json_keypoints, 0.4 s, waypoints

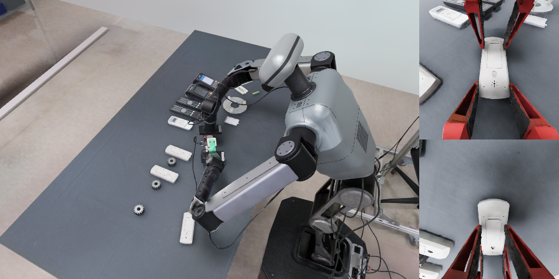R 406 -37 35, 1 0 -100, -87 -48 -1, 34. L 370 26 12, 37 -66 -65, -87 -49 0, 49. Camera 25 835 1167, 26 -59 -76, -91 -40 0
{"right": {"points": [405.0, -36.9, 155.1, 429.8, -23.6, 35.4, 382.7, -49.8, 34.8]}, "left": {"points": [324.9, 105.9, 89.7, 339.9, 9.5, 12.0, 399.7, 43.0, 12.2]}}

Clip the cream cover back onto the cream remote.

{"right": {"points": [407.5, -39.2, 168.7, 431.4, -26.8, 48.6, 384.0, -53.1, 48.7]}, "left": {"points": [324.9, 105.9, 89.8, 358.9, 20.1, 12.1, 380.8, 32.3, 12.2]}}
